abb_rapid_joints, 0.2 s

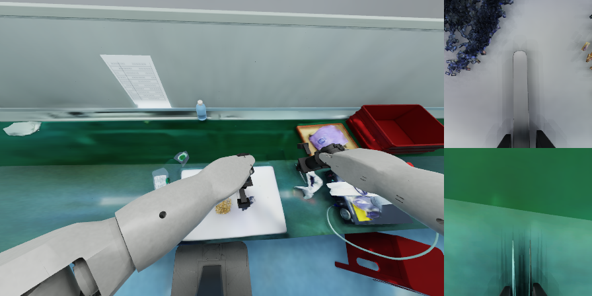R joints -36 -43 72 46 -66 -42 7, 554 -464 -8, 11 2 -99, 15 -99 0, 14. L joints 36 2 -76 -50 -59 -31 62, 465 -127 12, -11 -3 -99, -11 99 -1, 15. Torso joints -79. Base. Camera 344 -34 609, 47 -5 -88, -3 -100 4
T_ROB_R: MoveAbsJ [-36.2,-43.4,72.3,46.0,-66.2,-41.9,7.5], vmax, fine, tool0;
T_ROB_R: g_MoveTo 13.6;
T_ROB_L: MoveAbsJ [35.5,2.3,-75.9,-49.7,-59.4,-30.5,62.1], vmax, fine, tool0;
T_ROB_L: g_MoveTo 15.1;
Set_torso [-78.6];
Set_base [0.0,0.0,0.0];

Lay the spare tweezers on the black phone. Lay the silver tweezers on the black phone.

T_ROB_R: MoveAbsJ [-36.2,-43.4,72.3,46.0,-66.3,-41.9,7.1], vmax, fine, tool0;
T_ROB_R: g_MoveTo 3.5;
T_ROB_L: MoveAbsJ [35.5,2.3,-75.9,-49.7,-59.4,-30.5,62.0], vmax, fine, tool0;
T_ROB_L: g_MoveTo 4.8;
